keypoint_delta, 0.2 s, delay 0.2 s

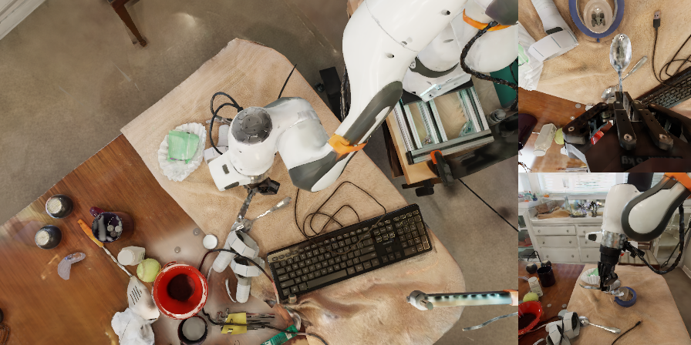R -14 991 70, -2 97 -25, 93 -8 -36, 10. Camera 1152, 0 99 11, 100 0 0

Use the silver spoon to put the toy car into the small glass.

R464528442525506555500509552
